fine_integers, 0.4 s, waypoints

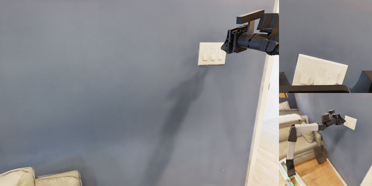R 607 -53 426, 98 -1 21, -7 -96 26, 43. Camera -17 517 403, 95 -21 -24, -23 -97 -3
60718,-5257,42589,18296,2384,22698,4348

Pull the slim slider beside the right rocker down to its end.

64638,-8042,40104,18370,2744,22376,4330
